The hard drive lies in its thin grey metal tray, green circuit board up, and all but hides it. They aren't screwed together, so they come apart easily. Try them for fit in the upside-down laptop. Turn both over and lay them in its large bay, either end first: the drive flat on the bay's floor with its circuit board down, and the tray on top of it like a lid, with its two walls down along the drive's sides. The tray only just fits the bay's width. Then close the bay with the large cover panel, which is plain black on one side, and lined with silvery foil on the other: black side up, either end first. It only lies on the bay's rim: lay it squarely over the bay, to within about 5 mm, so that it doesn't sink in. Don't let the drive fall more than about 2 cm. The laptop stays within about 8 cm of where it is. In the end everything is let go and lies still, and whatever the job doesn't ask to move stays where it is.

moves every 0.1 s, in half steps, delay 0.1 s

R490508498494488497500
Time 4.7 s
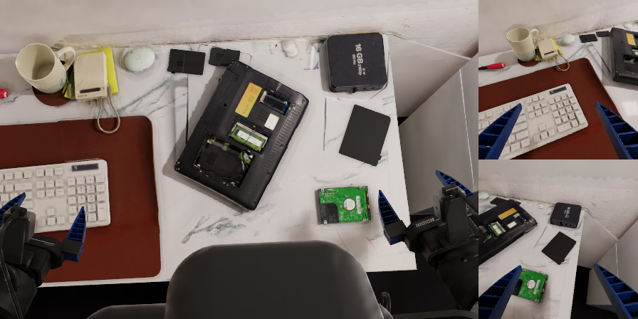C579 R573757288473557578595501532102e586691173 L419761281519557580597500477102e434706168

R482516497491474496500
R466532496481450491500
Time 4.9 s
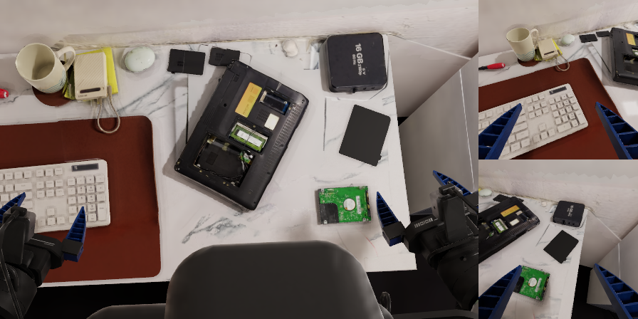C579 R571759288467560573592501540102e590690176 L419761281519557580597500477102e434706168

R457546492477430484500
R446552494476414475500
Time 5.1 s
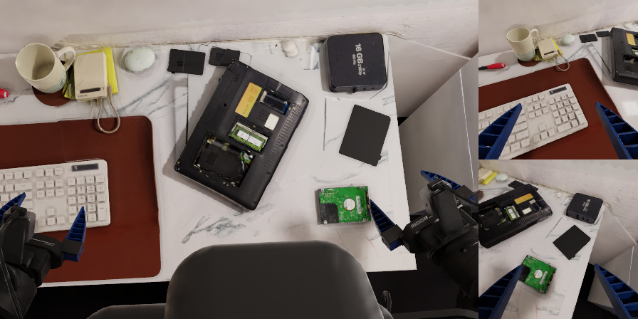C579 R566764286455568558579501561102e600690185 L419761281519557580597500477102e434706168

R442558494475406469500
R440560497482406464500
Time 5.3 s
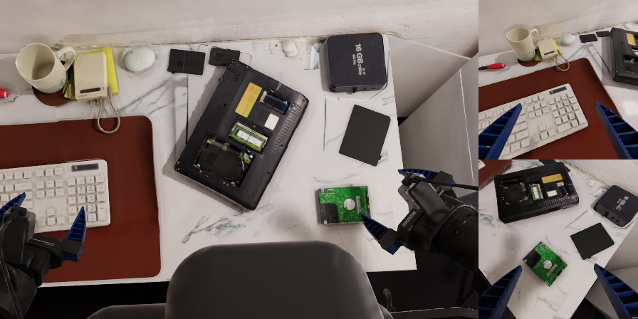C579 R561770284447577534556501583102e608691200 L419761281519557580597500477102e434706168

R441562499488408463500
R447562501493422470500
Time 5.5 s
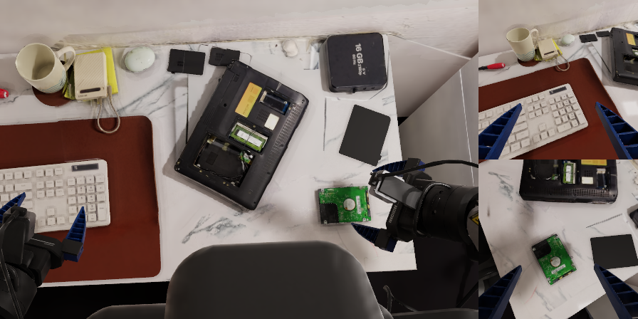C579 R555777283450586513526500597102e611694216 L419761281519557580597500477102e434706168

R455558504498436475500
R469546501501462486500
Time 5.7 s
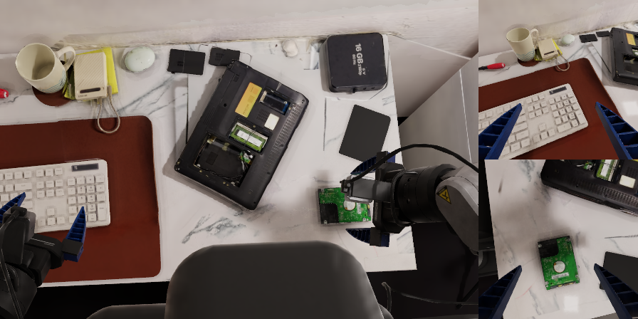C579 R551783284457590501502500600102e609697226 L419761281519557580597500477102e434706168

R482530501499482494500
R496518499498494498500
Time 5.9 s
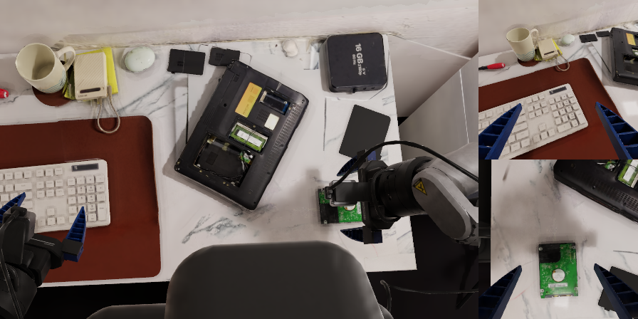C579 R549787284459591498495500600102e607700231 L419761281519557580597500477102e434706168

R496508501
R498504500
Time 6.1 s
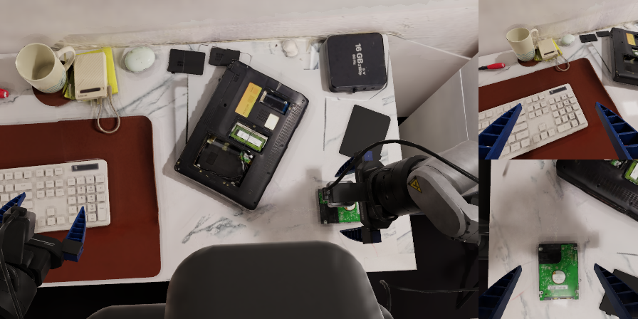C579 R549788284460591498494500600102e607700231 L419761281519557580597500477102e434706168

hold
hold
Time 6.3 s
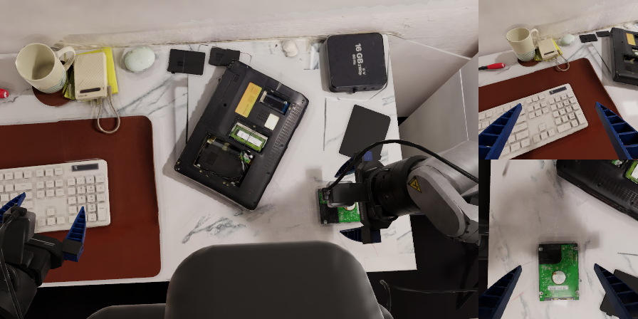C579 R549788284459591498494500600102e607700231 L419761281519557580597500477102e434706168

hold
R502506502500500500486
R508512503500500500486
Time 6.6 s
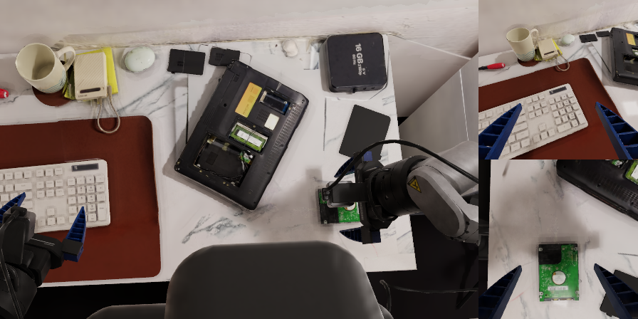C579 R549788284459591498494500600097e607701231 L419761281519557580597500477102e434706168

R510520502500500500491
R508526501
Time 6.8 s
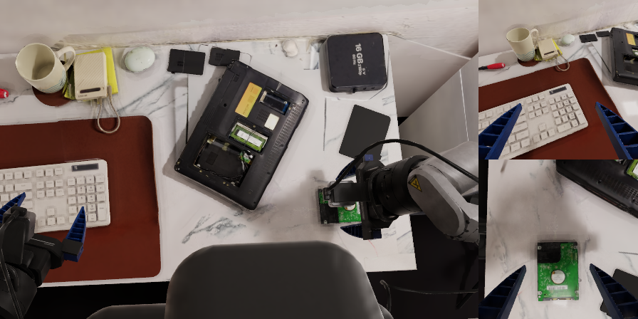C579 R551791284460591498494500600089e606701231 L419761281519557580597500477102e434706168

R504530501
R500532500
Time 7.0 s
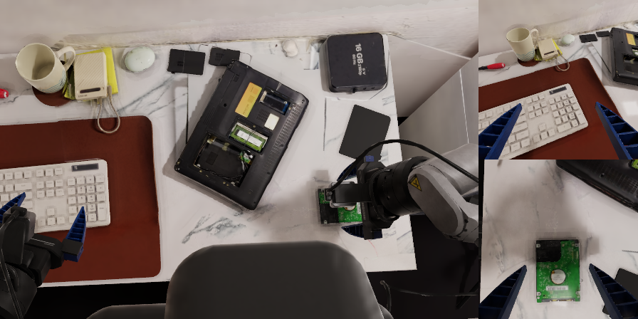C579 R551794284459591498494500600088e605702231 L419761281519557580597500477102e434706168

R500530500
R500528500
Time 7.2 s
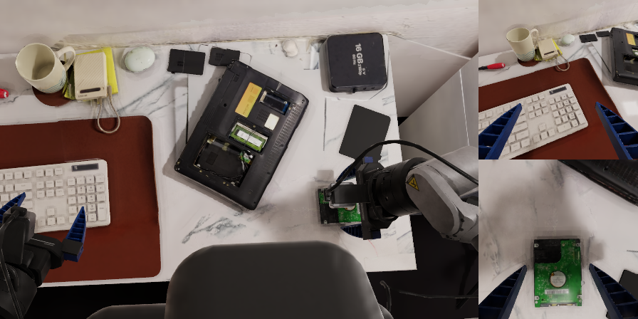C579 R551796284459591497494500600088e604703232 L419761281519557580597500477102e434706168

R500518502
R498508500
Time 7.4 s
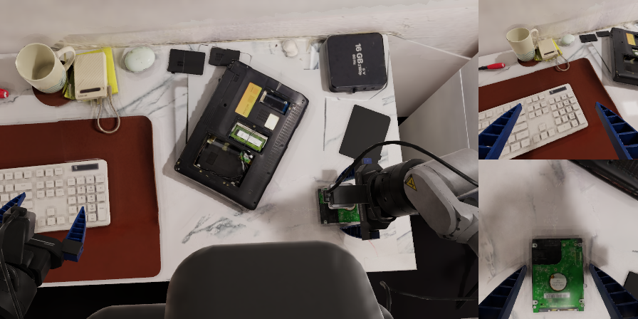C579 R551798284459591497494500600088e603704232 L419761281519557580597500477102e434706168

hold
hold
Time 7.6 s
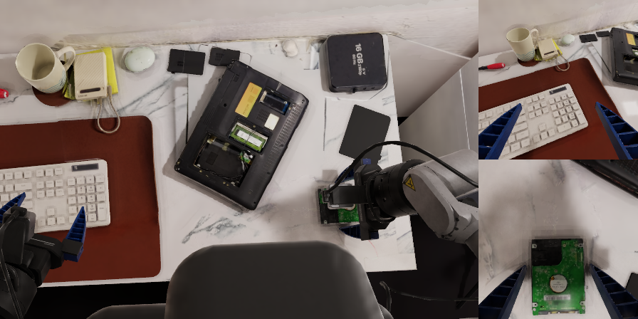C579 R551798284459591497494500600088e603704232 L419761281519557580597500477102e434706168

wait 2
R500502500502498500470
R500502500500498500470
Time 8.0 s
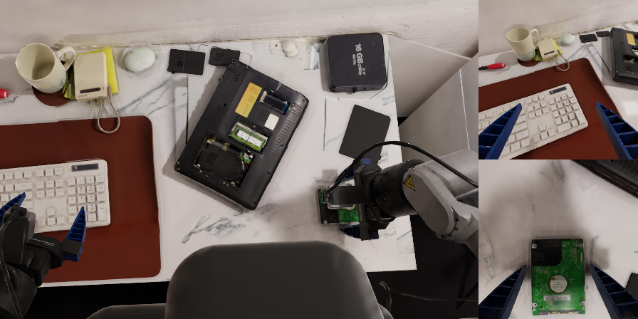C579 R551798284459591498493499600077e603704232 L419761281519557580597500477102e434706168

R502500498500500500481
R502500498500500500485
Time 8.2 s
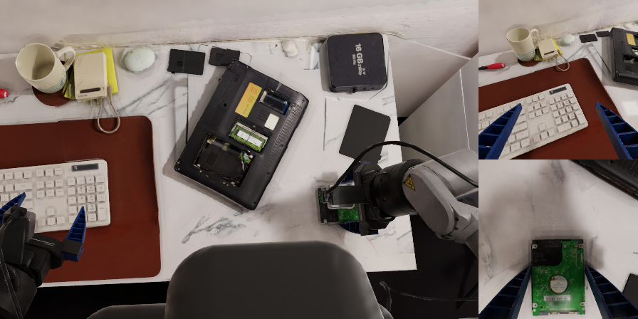C579 R551798284459591498493499600073e603704232 L419761281519557580597500477102e434706168

R500502498500500500485
R502502498500500500485
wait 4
R502492498 L512498502499502494486
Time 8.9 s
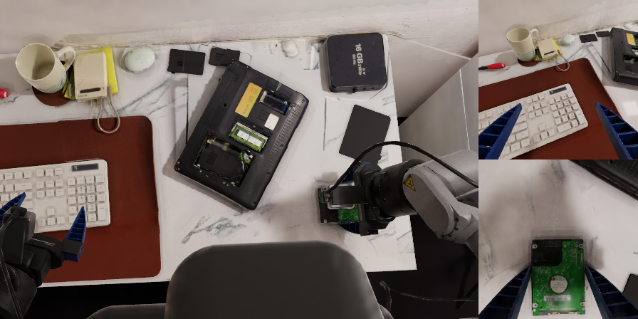C579 R551798284459591498493499600073e603704232 L419761281519557580597500477102e434706168

R502482498 L524498502496502487486
R497464504496504499490 L550496507492506474491e457490502
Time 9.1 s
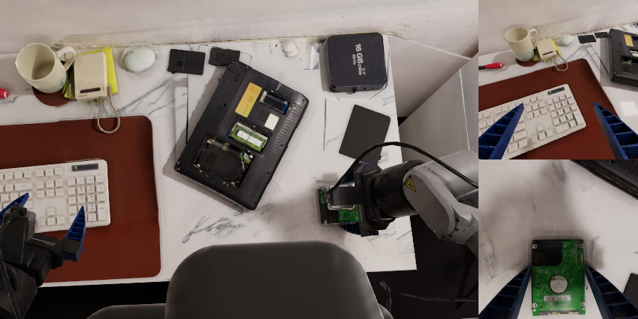C579 R551797284459591497493500600073e604704232 L421761281522557579597495477089e433706168

R492450509492508501490 L569492511492510464500e444490508
R481444515482520501490 L594490511488514453500
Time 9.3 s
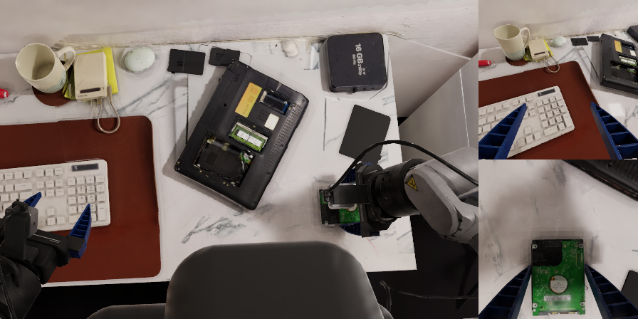C579 R550793283459591495497504600073e604703233 L428760282531556577595482474088e428706169

R474446520473528501490 L606492511483514446500
R460448527464538506490 L619488516480516440500
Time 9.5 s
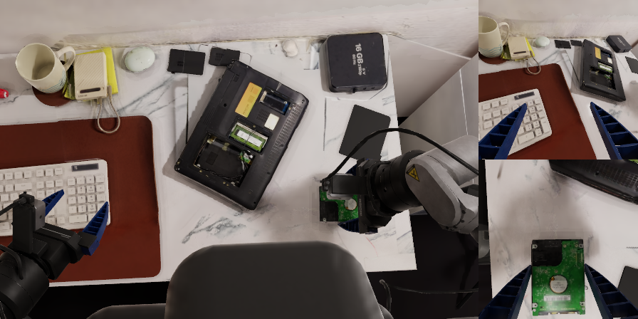C579 R548788284459590490508515599073e603703236 L439759283546553571588462472088e425707172

R456452531458546509490e485490570 L627486519479516435500
R449448535452554516490e486484569 L633484520475516435500
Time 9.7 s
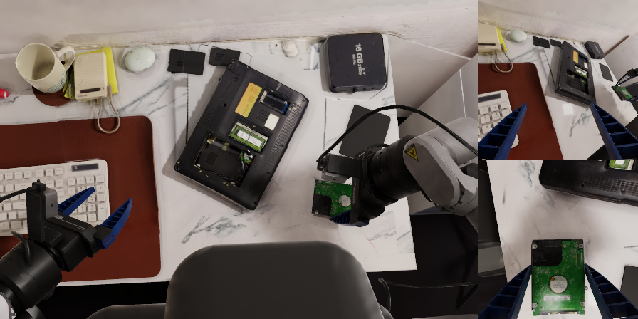C579 R543783286453586483524532592073e602702242 L452758285561546565575440472088e423711177

R455448536450558519490 L635484518474518432500
R448446537448562529490 L631482518473518434500
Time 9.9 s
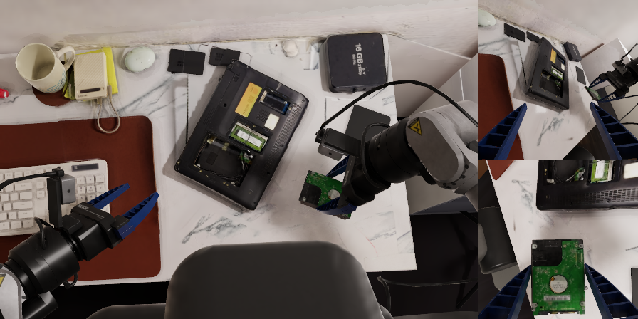C579 R538778289443579478540550577073e600702248 L465756286575535557556421475088e422715184

R441442536448564537490 L629484519471516438500
R443440536453566544490e495508493 L621484518472514444500e518536570
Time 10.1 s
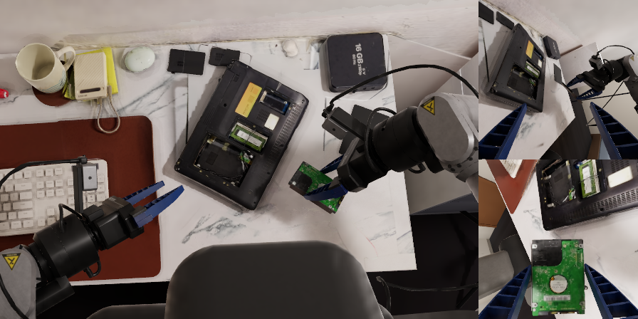C579 R532772292428566479547569555073e598703249 L478755288584523549535408482088e424720192

R443442534459566549490e503512470 L617486517473514448500e520530569
R456454529464564550490 L601490516477512457500
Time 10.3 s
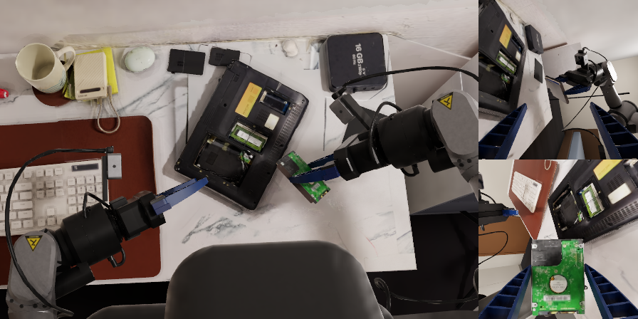C579 R525765296414549489544584532073e597705246 L490753290589511544517402490088e426723198

R453452526470562553490 L591490516482510464500
R457454525479556551490 L563492513488506477500
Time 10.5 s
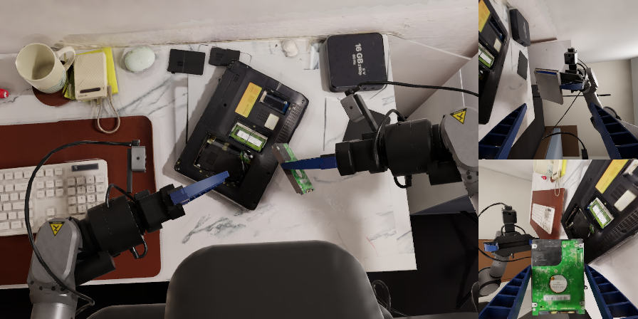C579 R520760299405532505532594514073e596709239 L499753291592502540504400497088e430725203

R460456521487548547490 L543494510492504488500e497504526
R468464519493540539490 L521496506e481498517
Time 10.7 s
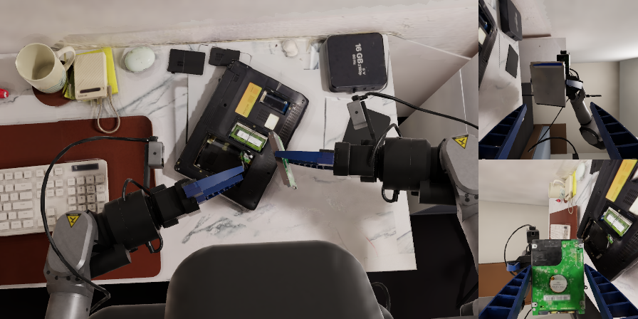C579 R516756301404516521518598504073e592713232 L503752293592498539499400500088e431726206

R475470516496532532490 L512502500
R486482512499520518490 L504502499
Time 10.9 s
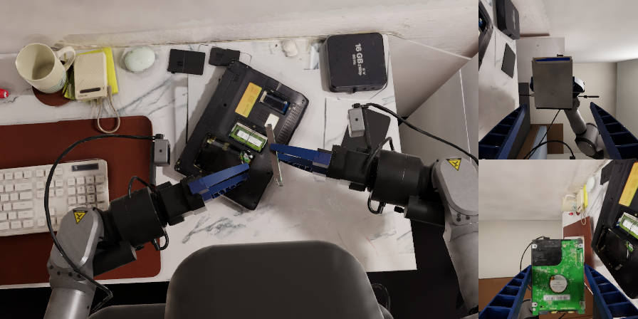C579 R513753303405506532507600501073e588716226 L504752293592499538498400500088e429726207

R493488507500512510490
R499490506501506504490 Le485498503
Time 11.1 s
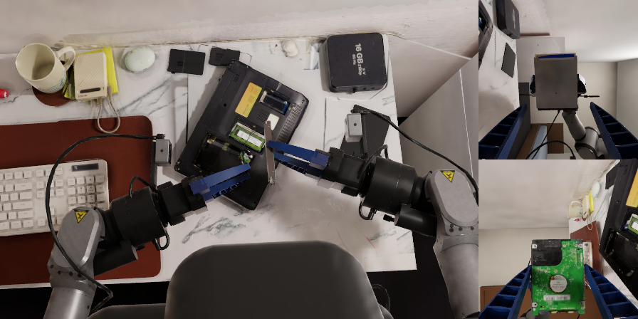C579 R513752303407503535503600500073e586717224 L504752293592499538499400500088e429726208

R499494504 Le485498503
R501494504
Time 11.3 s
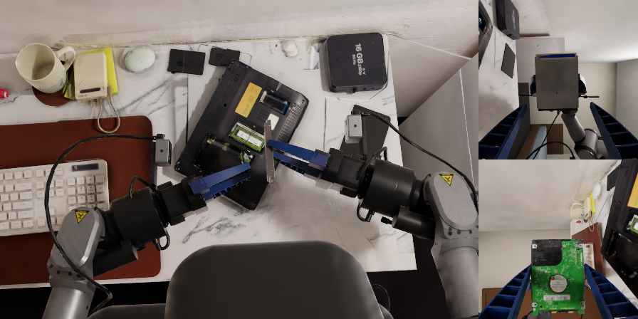C579 R512752303407502536503600500073e586717223 L505752293592499538499400500088e428726208

R501496504
R501496504
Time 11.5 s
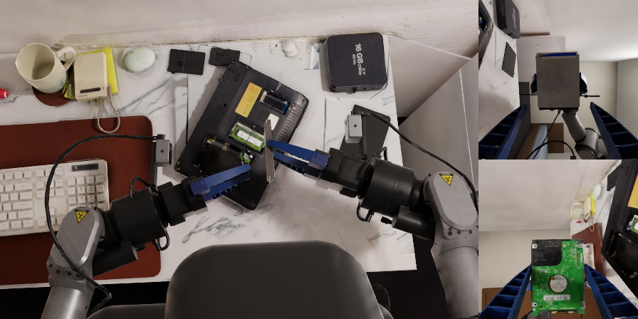C579 R512752303407502536503600500073e586717223 L505752293592499538499400500088e428726208

R502496502
R500496502
hold
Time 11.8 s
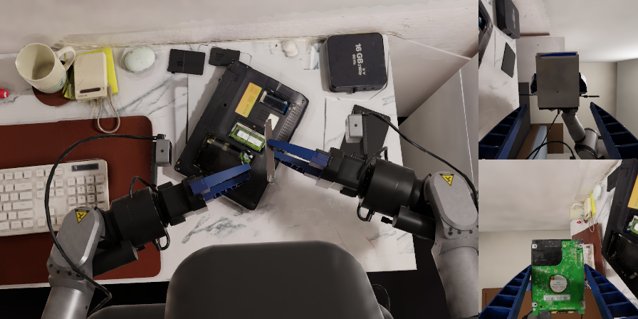C579 R513752303407502536502600501073e586717223 L505752293592499538498400500088e428726208

hold
hold
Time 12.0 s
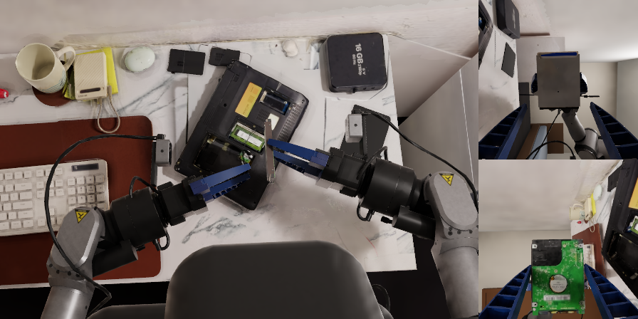C579 R512752303407502536502600501073e586717223 L505752293592499538499400500088e428726208

hold
L505500497
L509500494
L516500489
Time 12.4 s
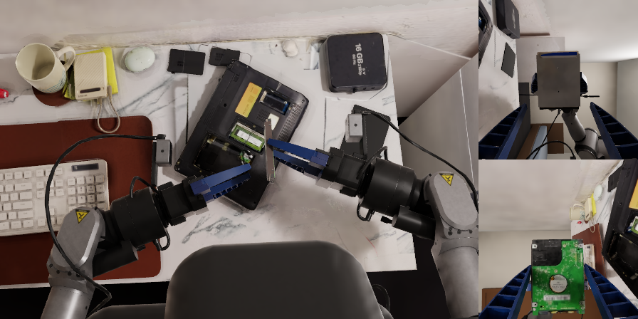C579 R512752303407502536502600501073e586718223 L505752292592499538499400500088e428726208

L521498484500502500500
L527498485e492498501
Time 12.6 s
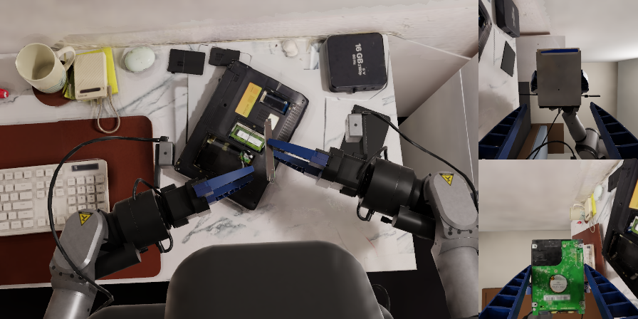C579 R512752303407502536502600501073e586718223 L507752291593499538499400500088e428725207

L528498489e491498504
L526500492
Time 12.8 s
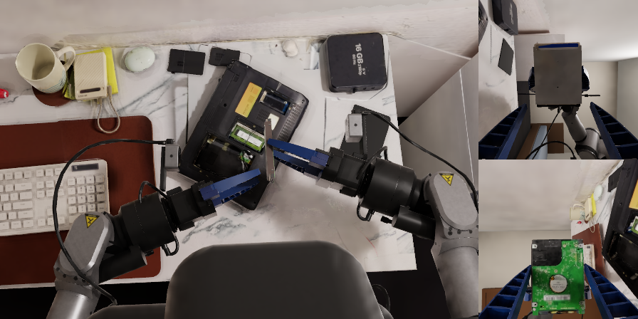C579 R512752303407502536502600501073e586718223 L510752290593499538499400500088e427725207

L525498498
L520498502
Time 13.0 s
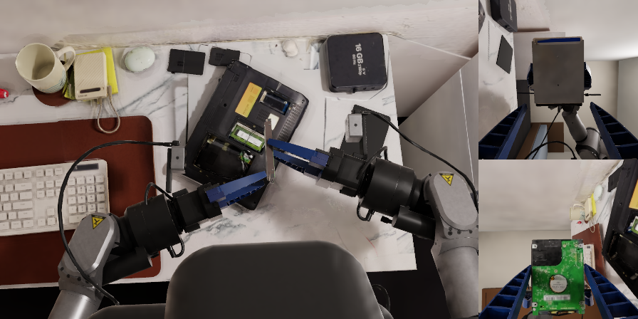C579 R512752303407502536502600501073e586718223 L512752290593499538499400500088e428725207

L514498499
L506498499
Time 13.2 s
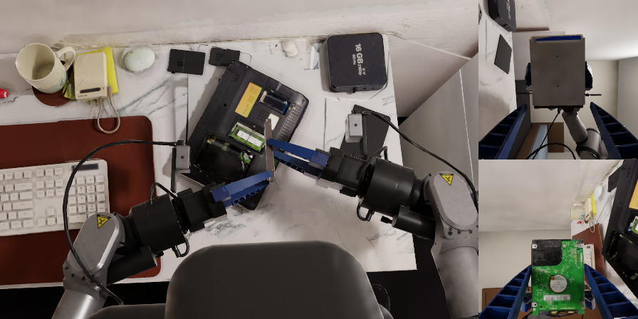C579 R512752303407502536502600501073e586718223 L513752290593499538499400500088e428726207

L504498501e493500507
Le492500509
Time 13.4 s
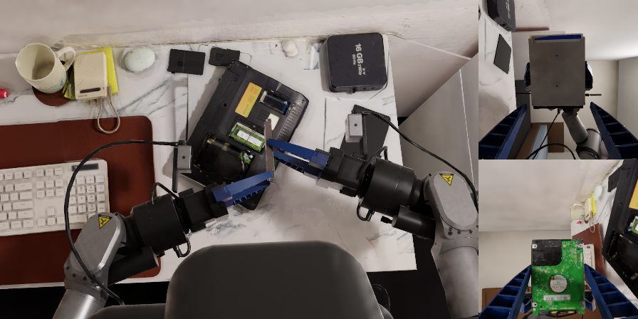C579 R512752303407502536502600501073e586718223 L514751290593499538499400500088e428726208

hold
hold
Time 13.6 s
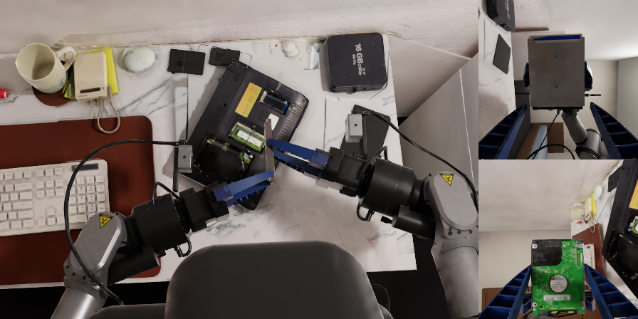C579 R512752303407502536502600501073e586718223 L514751290593499538499400500088e427725208

hold
L500502498
L500502498502500498500
L502502498502498498500
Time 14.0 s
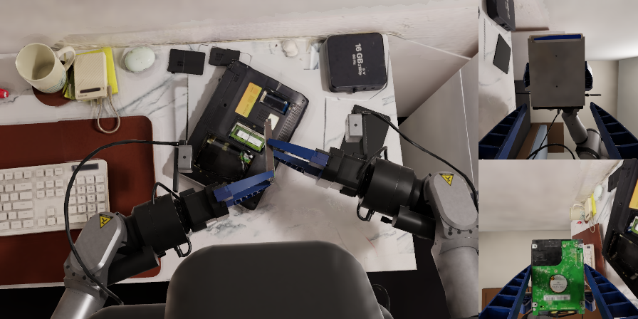C579 R512752303407502536502600501073e586718223 L514752289593498537499400499088e428726208

hold
Le492498501
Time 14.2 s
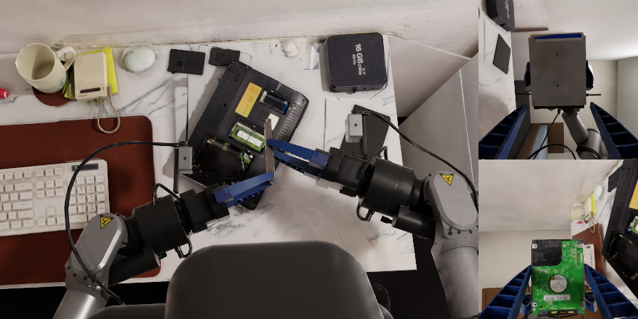C579 R512752303407502536502600501073e586718223 L514752289592498538498400499088e428726208

Le491498503
hold
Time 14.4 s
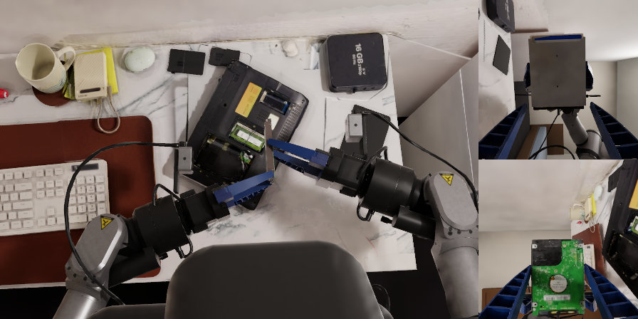C579 R512752303407502536502600501073e586718223 L514752290592498538498400499088e427725208

hold
hold
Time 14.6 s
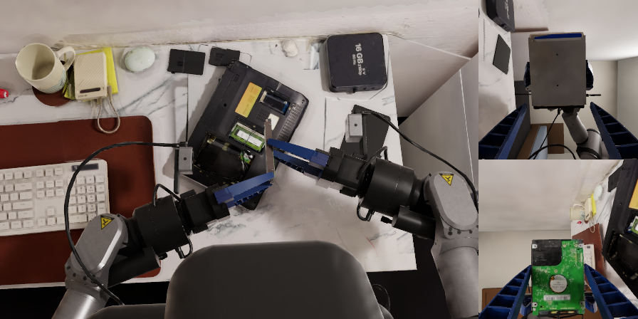C579 R512752303407502536502600501073e586718223 L514752289592498538498400499088e427725208

hold
hold
hold
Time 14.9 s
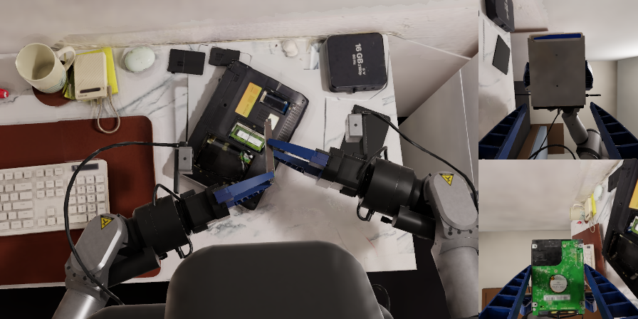C579 R512752303407502536502600501073e586718223 L514752289592498538498400499088e427725208

L500500502
L498498502
hold
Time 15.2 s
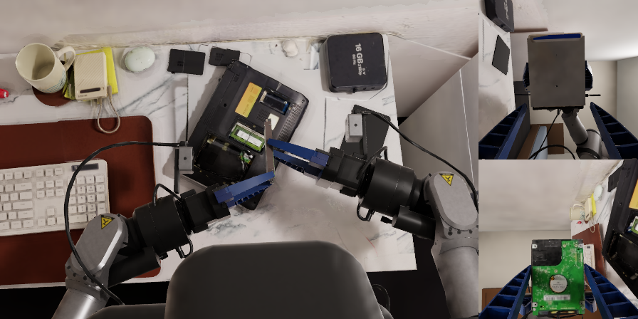C579 R512752303407502536502600501073e586718223 L514751290592498538498400499088e427725208

hold
hold
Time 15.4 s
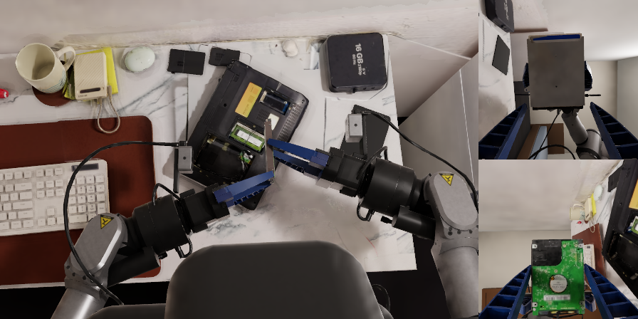C579 R512752303407502536502600501073e586718223 L514751290592498538498400499088e427725208

hold
L500500500498498500466
L500500500498498500466
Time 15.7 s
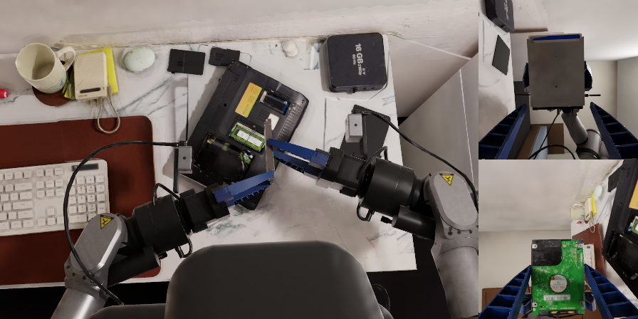C579 R512752303407502536502600501073e586718223 L514751290592498539498400499075e427725208

L500502498500500500479
L502500498500500498485
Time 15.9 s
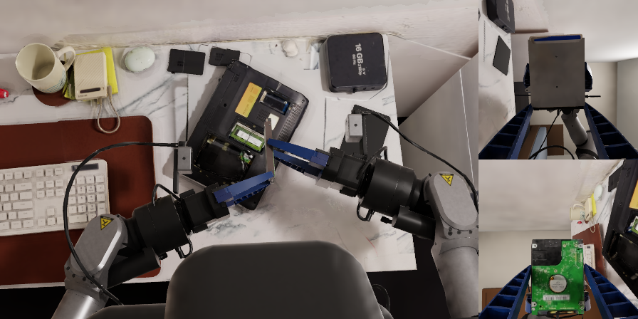C579 R512752303407502536502600501073e586718223 L514751290592498539498400499069e427725208

L502500500500500498485
L500500502500500500485
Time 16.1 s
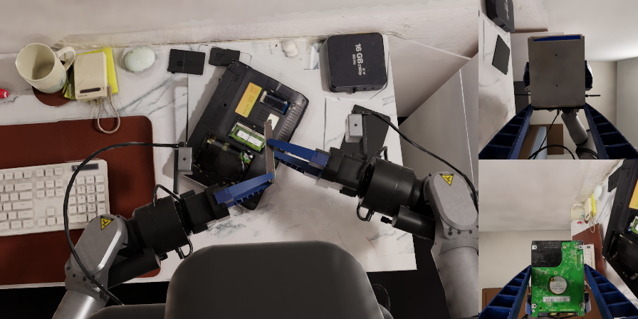C579 R512752303407502537502600501073e586718223 L514751289592497539497400499069e427725208

hold
hold
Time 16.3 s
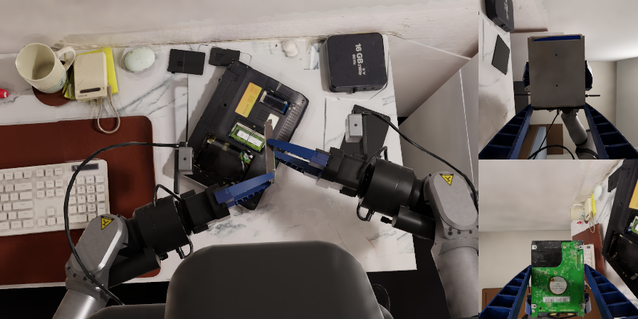C579 R512752304407502537502600501073e586718223 L514751289592497539498400499069e427725208

hold
hold
R500500500500500500527
